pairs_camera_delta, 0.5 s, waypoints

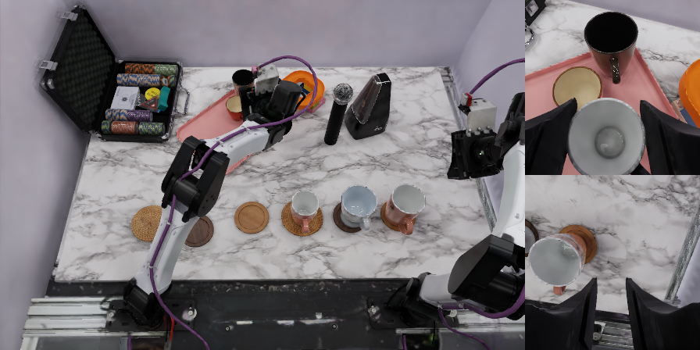R 438 -9 866, -11 2 99, 98 -16 11, 30. L -23 -212 1098, -37 -63 69, 93 -30 23, 66. Camera 947, 0 -49 -87

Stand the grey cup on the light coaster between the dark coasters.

R: position x=+0 y=+0 z=+0 rotation rx=-0.1 ry=+0.1 rz=+0.0 grip=+1 | L: position x=+15 y=+42 z=-93 rotation rx=+5.0 ry=+13.5 rz=+15.5 grip=-41
